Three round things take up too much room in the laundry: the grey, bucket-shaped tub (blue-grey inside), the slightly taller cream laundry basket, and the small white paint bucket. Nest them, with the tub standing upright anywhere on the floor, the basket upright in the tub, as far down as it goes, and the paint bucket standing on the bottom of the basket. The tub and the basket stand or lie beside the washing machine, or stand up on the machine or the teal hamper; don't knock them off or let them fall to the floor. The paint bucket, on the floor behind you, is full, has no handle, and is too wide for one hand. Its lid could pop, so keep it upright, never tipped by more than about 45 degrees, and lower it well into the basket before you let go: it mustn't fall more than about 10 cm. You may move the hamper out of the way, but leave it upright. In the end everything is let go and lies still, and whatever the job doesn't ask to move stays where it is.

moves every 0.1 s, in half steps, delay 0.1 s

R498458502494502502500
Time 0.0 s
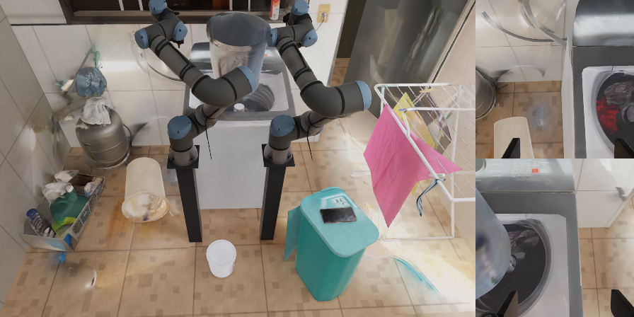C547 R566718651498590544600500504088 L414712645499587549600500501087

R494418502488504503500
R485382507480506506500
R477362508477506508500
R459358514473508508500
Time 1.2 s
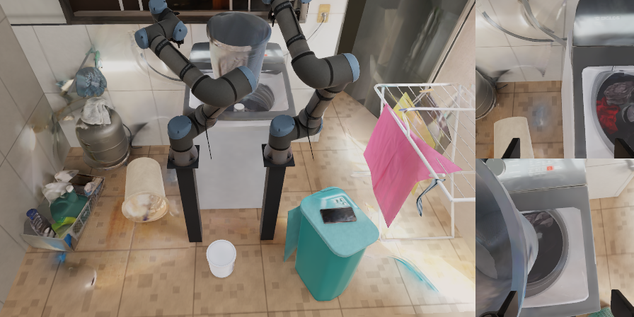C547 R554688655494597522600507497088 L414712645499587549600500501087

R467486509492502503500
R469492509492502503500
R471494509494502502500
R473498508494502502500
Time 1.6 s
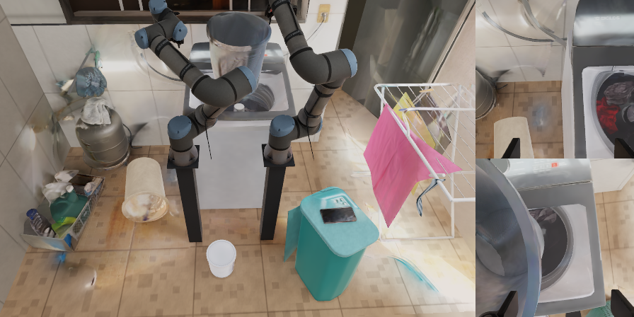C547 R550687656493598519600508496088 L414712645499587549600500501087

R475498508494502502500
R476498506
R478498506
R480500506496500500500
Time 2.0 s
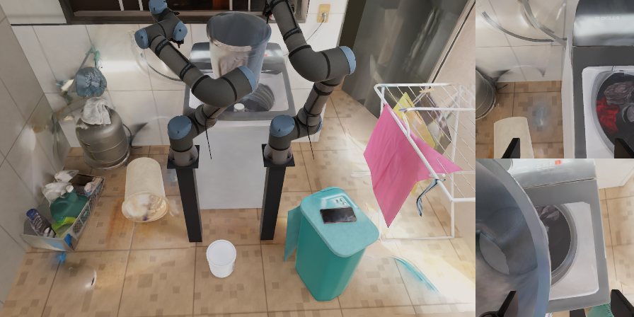C547 R547686657492598517599509495088 L414712645499587549600500501087

R482500506
R484500505496500500500
R486500503
R486500503
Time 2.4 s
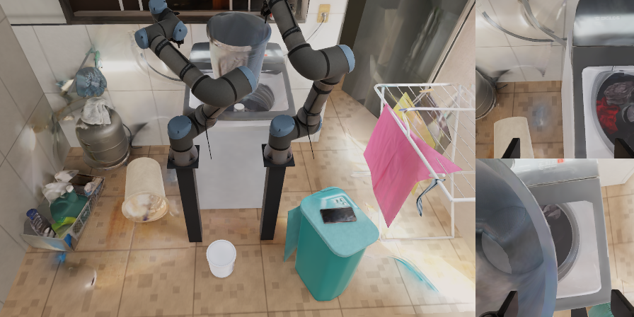C547 R545686658492598516599509494088 L414712645499587549600500501087

R488500503496502502500
R488498503
R490498503
R490498503
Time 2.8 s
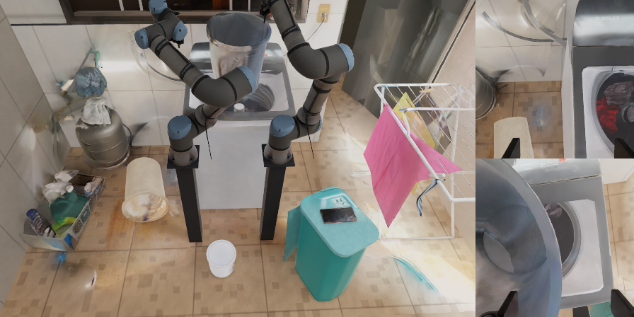C547 R544686658492599514599509494088 L414712645499587549600500501087

R490500503
R490500503
R490500503
R490500503498500500500
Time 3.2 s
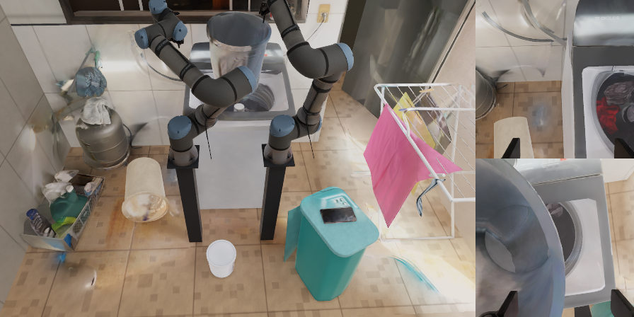C547 R543686658492599514599509493088 L414712645499587549600500501087

R490498503
R490498503
R490500501
R492500501
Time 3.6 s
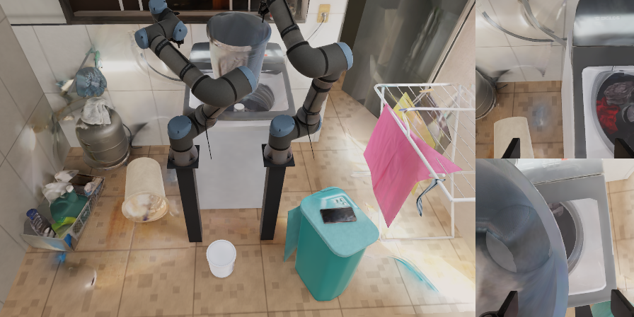C547 R542686659492599513599509493088 L414712645499587549600500501087

R494500501
hold
hold
hold
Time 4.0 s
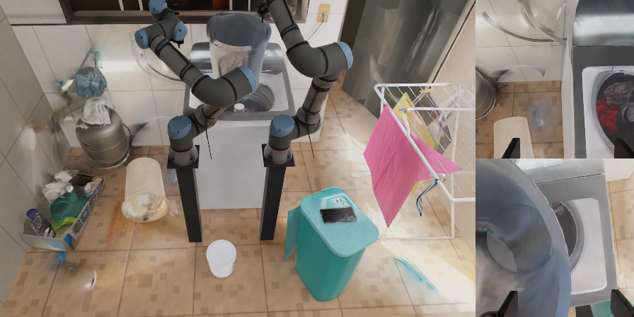C547 R541686659492599513599509493088 L414712645499587549600500501087

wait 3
R496522504
R489576513
R482630520
R481642518
R487616511
R493578507
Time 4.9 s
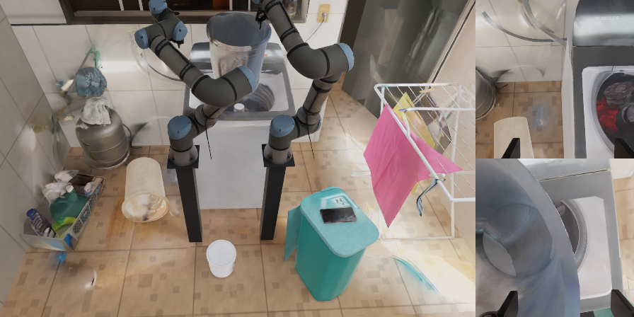C547 R539700661491599513599509493088 L414712645499587549600500501087

R496544502
R500522500
R500510500
hold
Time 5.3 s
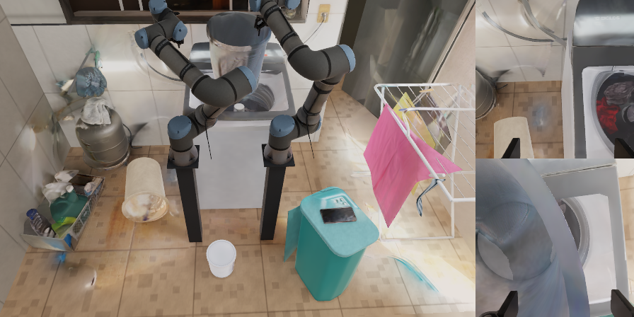C547 R538706661491599513599509493088 L414712645499587549600500501087

hold
hold
hold
hold
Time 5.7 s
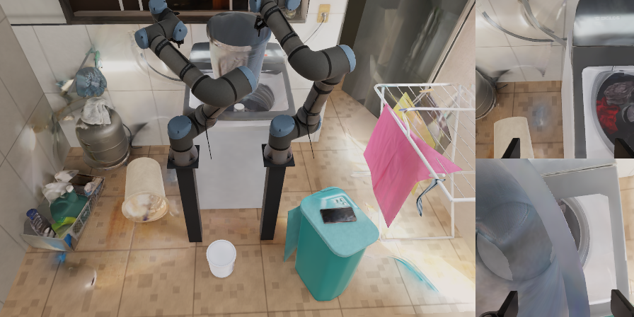C547 R538706661491599513599509493088 L414712645499587549600500501087

R500498500498500500460
R500498500498500500460
R500498500498500500460
hold
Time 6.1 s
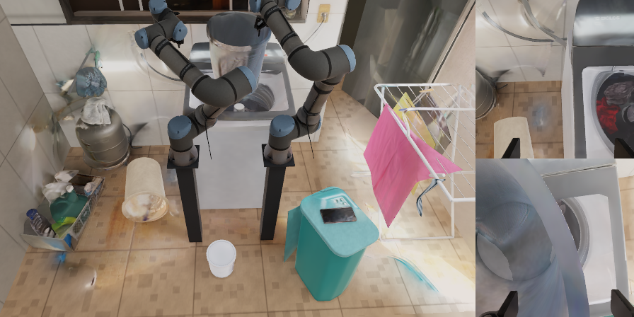C547 R538706661491599513599509493080 L414712645499587549600500501087

R500500500500500500460
R500500500500500500460
R500500500500500500460
R500500500500500500460
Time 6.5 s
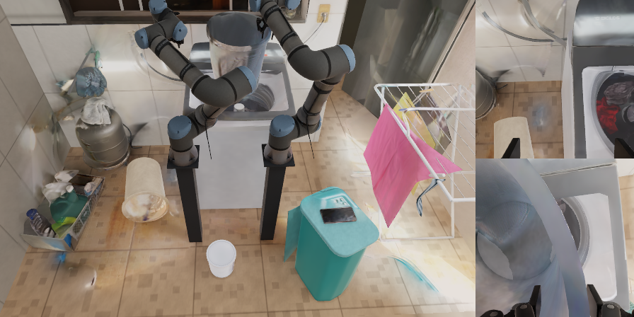C547 R538706661491599513599509493044 L414712645499587549600500501087

R500500500500500500460
R500500500500500500466
R500500500500500500482
R500500500500500500491
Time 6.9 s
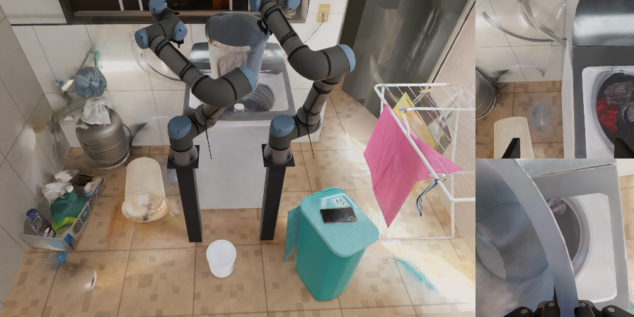C547 R538706661491599512599510493009 L414712645499587549600500501087

R500502500500500500491
R500502500500500500491
R500502500
R500502500
R502502500
hold
R502476500
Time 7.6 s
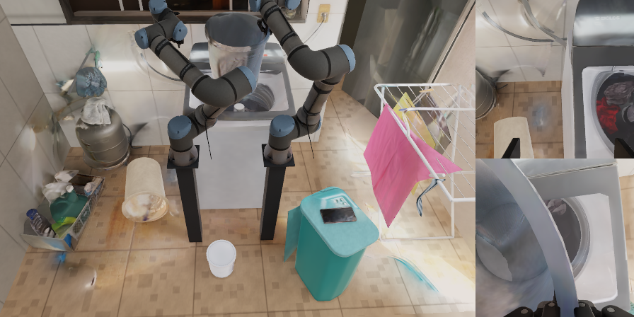C547 R538706661491599513599510493008 L414712645499587549600500501087

R502450500
R521422490496508500492
R541402483492514503493
R558392475488520505493
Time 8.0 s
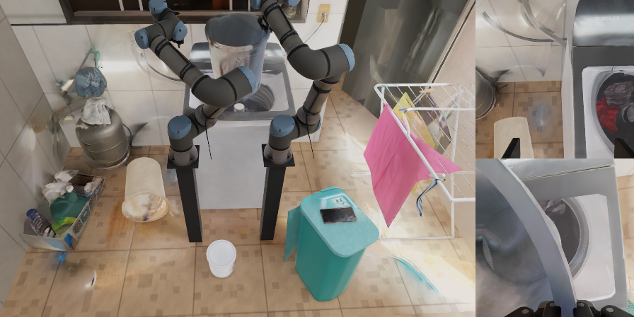C547 R540700661492599512599509492007 L414712645499587549600500501087

R570386470485524507493
R578382467483526507493
R579382465483528507493
R560408473487522507493
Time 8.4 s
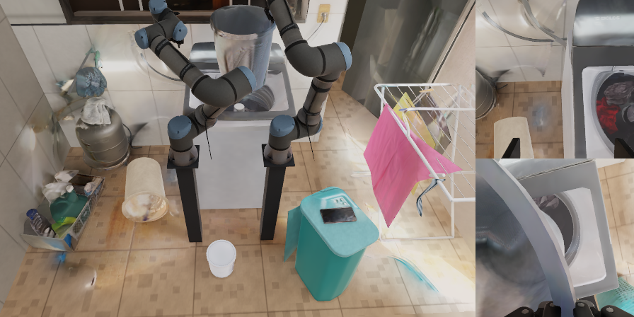C547 R548686657490599506598511481007 L414712645499587549600500501087

R541438481492514505493
R523464488496508502493
R511482493
R504490496
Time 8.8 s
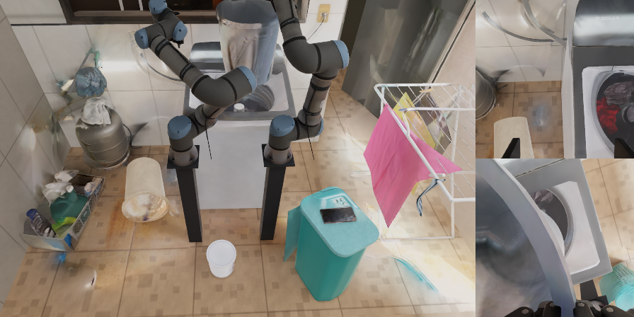C547 R553679655489599503596512475007 L414712645499587549600500501087

R502494498
R500496500
hold
hold
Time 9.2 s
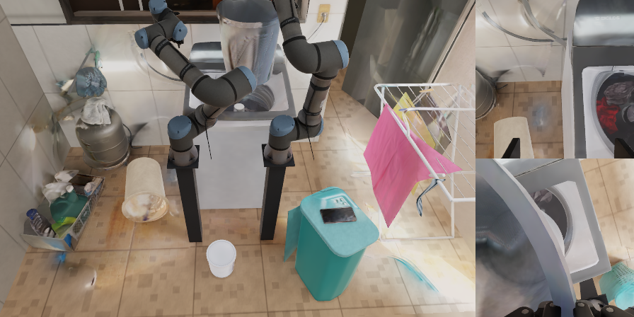C547 R554678655489599503596512475007 L414712645499587549600500501087

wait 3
R504502500500502500493
R522502500500506500493
R550504500498512500493
R586506495498520500493
R622508490498528498493
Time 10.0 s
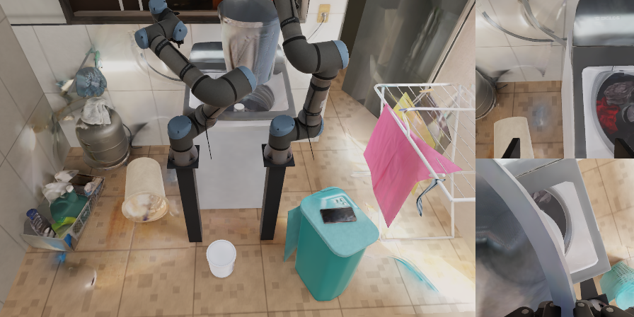C547 R557678655489599503595512471007 L414712645499587549600500501087

R657512479498536496493
R688516464496542496493
R716518444496550496493
R738518420496556496493
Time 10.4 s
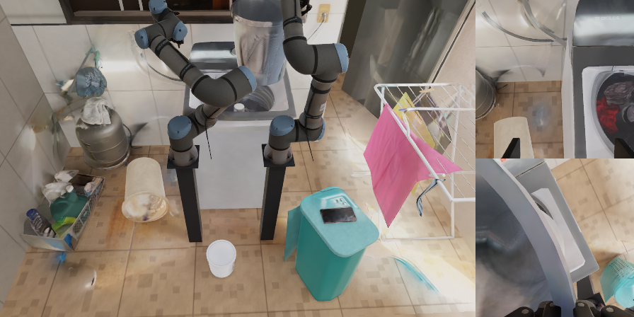C547 R577680653490599504590510457007 L414712645499587549600500501087

R752520392494562497493
R695516407496548496493
R697516383496552496493
R699516357494554497493
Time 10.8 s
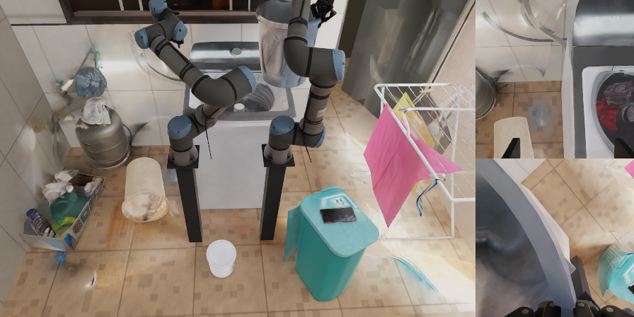C547 R604682642493600504577508437007 L414712645499587549600500501087

R712518320494562499493
R666514347494550499493
R661516320494554499493
R653518294494558501493
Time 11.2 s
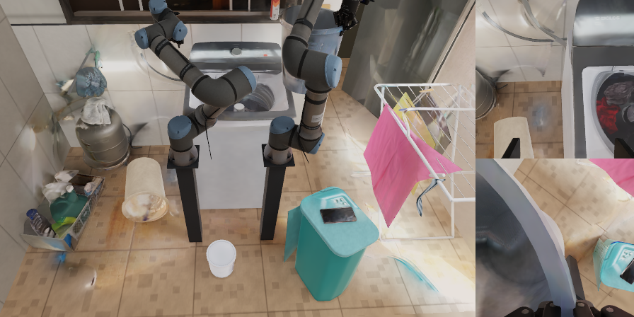C547 R627684623494600503561506421007 L414712645499587549600500501087

R616514332494546501493
R614514302494552501493
R602516279494556501493
R595518247494562502493
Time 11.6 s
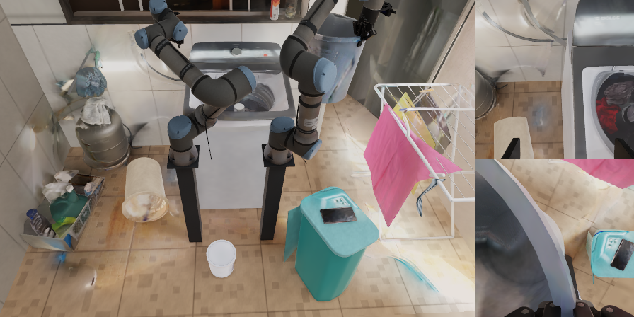C547 R643686601495600502542504409007 L414712645499587549600500501087

R569514293494548502493
R552514283494550502493
R533514278494550502493
R520516265494552502493
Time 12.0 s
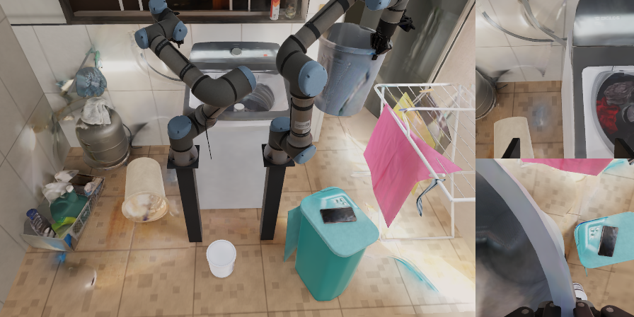C547 R652687574495600501520502402007 L414712645499587549600500501087

R504516263496554504493
R489514274496552504493
R477512297496546504493
R471512328496540504493
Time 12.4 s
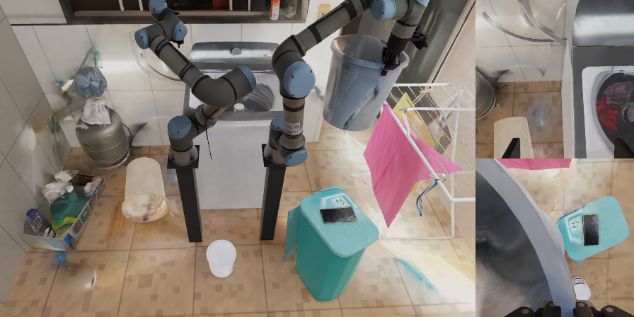C547 R653689546493600501498501400007 L414712645499587549600500501087

R470510362498532502493
R474508402498522502493
R481504437498514502493
R487502463500508500493
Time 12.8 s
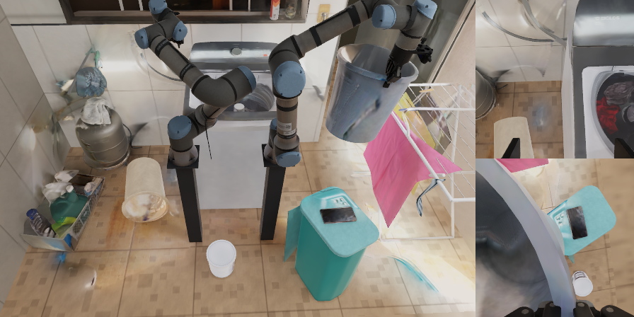C547 R650690530492600501486500401007 L414712645499587549600500501087

R492500481
R495500490
R496500494
hold
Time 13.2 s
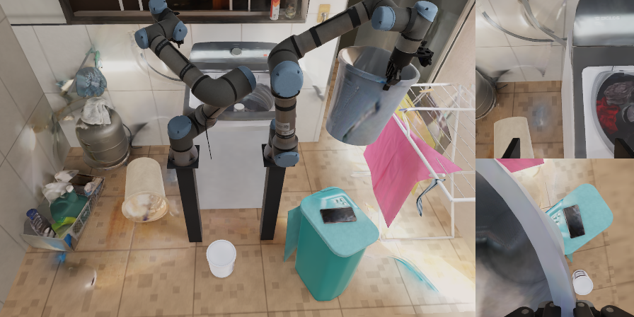C547 R649690528492600501484500401007 L414712645499587549600500501087

R505506488498502500493
R522526456496514500493
R546556404490530499493
R568594336484550499493
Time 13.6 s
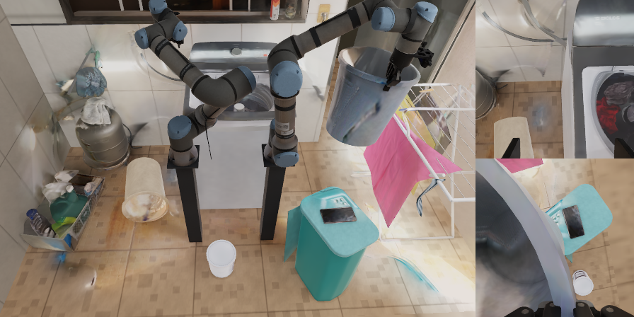C547 R650692525493600501481499402007 L414712645499587549600500501087

R574636261480568500493
R557616294482558500493
R536646238478570502493
R517610302484552501493
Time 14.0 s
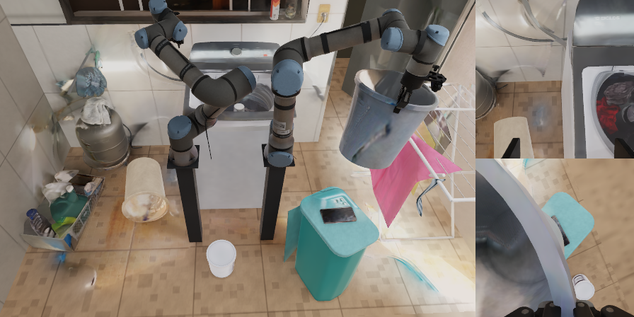C547 R659706500493600495457492410007 L414712645499587549600500501087

R490644240480568502493
R483614301484552501493
R446652236480568504493
R449620296484552503493
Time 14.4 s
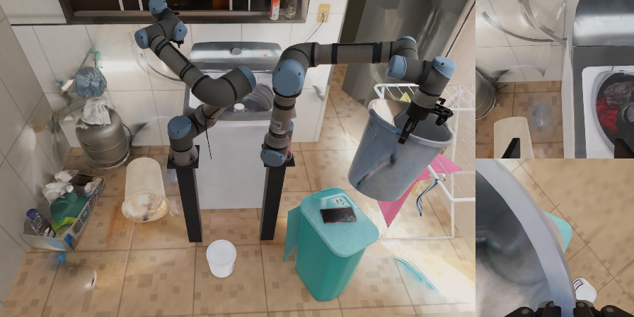C547 R658721473490599490436486424007 L414712645499587549600500501087

R400656240480568506493
R413622301484552505493
R361654257480566506493
R386618319486550505493
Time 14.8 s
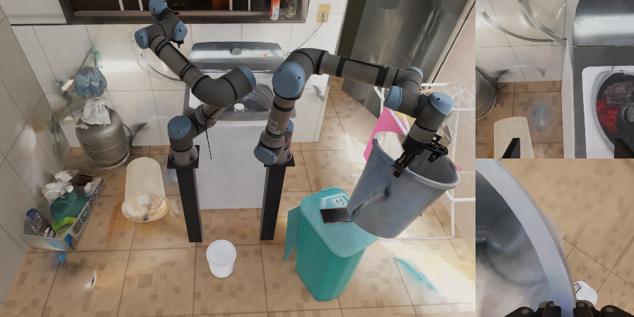C547 R648737445485598486420480444007 L414712645499587549600500501087

R336646289483562507493
R368612345486548505493
R325632328485556507493
R365600375488542505493
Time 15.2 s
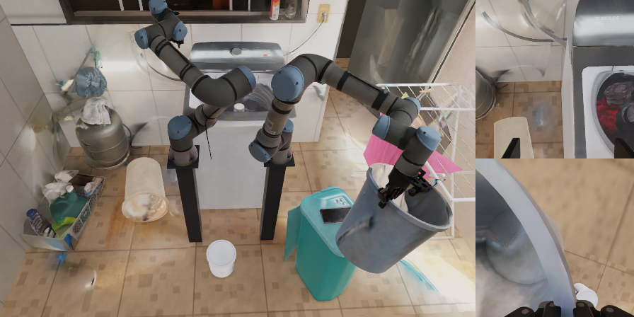C547 R631753422480596483410475465007 L414712645499587549600500501087

R337610371487546507493
R336606383489544507493
R353592404489538507493
R392566433492528505493
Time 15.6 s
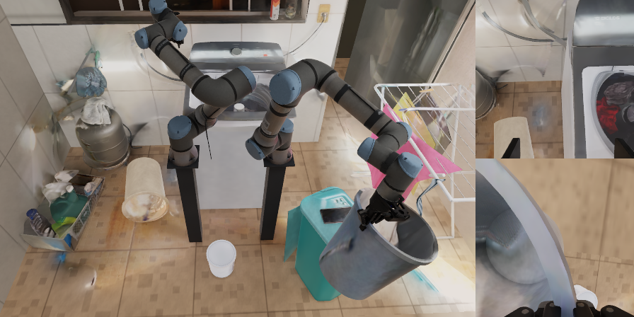C547 R612765407474595483406471484007 L414712645499587549600500501087

R432542460494518502493
R464524479498510502493
R483512489
R494508495
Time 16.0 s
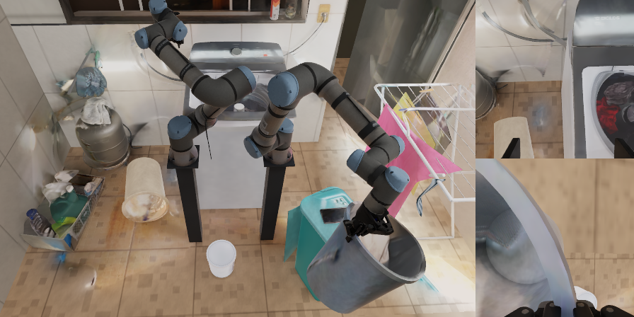C547 R603770402472594483405470492007 L414712645499587549600500501087

R498504498
hold
hold
R500506496
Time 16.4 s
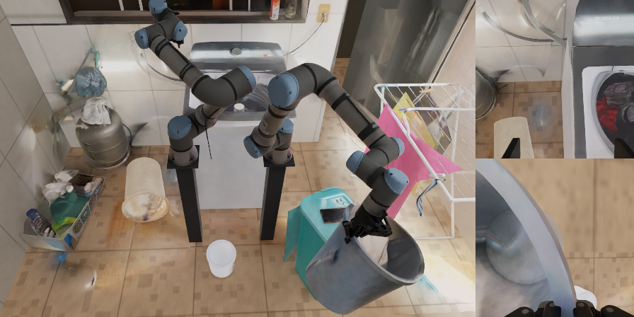C547 R603771402471594483405470492007 L414712645499587549600500501087

R493528487500504498493
R482560471500508496493
R464600453499516492493
R443648439501522490493
R420690429503530486493
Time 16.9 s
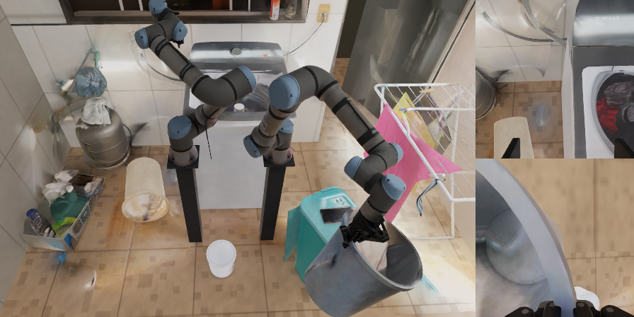C547 R600779398472595484404471497007 L414712645499587549600500501087

R393732423503536484493
R411690441503530486493
R389716445501534484493
R366744453500538482493
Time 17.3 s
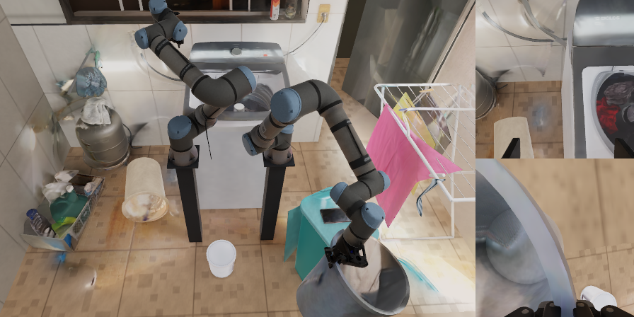C547 R589804389476596489403477510007 L414712645499587549600500501087

R387698465501530486493
R357734476501536484493
R393674489501526488493
R362714502501534484493
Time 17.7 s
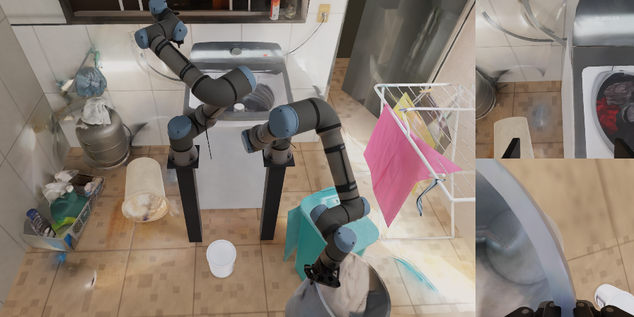C547 R573830384481598492404483523007 L414712645499587549600500501087

R331750524498540482493
R360708524499534484493
R334738550498540482493
R377674545499528486493
